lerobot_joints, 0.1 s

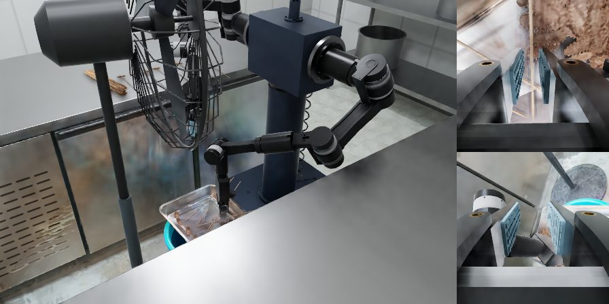R joints -9 29 -120 82 33 52, 416 -29 741, 40 68 -61, 30 -73 -62, 28. L joints 34 93 -48 118 -69 -33, 363 71 370, 0 0 -100, 39 92 1, 15. Camera 1024 1099 1522, -46 -69 -56, -83 56 0
{"right_j1.pos": -8.9, "right_j2.pos": 29.3, "right_j3.pos": -120.1, "right_j4.pos": 81.6, "right_j5.pos": 33.4, "right_j6.pos": 51.9, "right_grip.pos": 33, "left_j1.pos": 34.3, "left_j2.pos": 93.2, "left_j3.pos": -47.8, "left_j4.pos": 118.4, "left_j5.pos": -69.3, "left_j6.pos": -33.3, "left_grip.pos": 18}

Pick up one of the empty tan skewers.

{"right_j1.pos": -9.0, "right_j2.pos": 29.0, "right_j3.pos": -120.1, "right_j4.pos": 82.0, "right_j5.pos": 33.4, "right_j6.pos": 51.2, "right_grip.pos": 34, "left_j1.pos": 34.7, "left_j2.pos": 93.6, "left_j3.pos": -47.0, "left_j4.pos": 118.7, "left_j5.pos": -68.8, "left_j6.pos": -32.9, "left_grip.pos": 20}
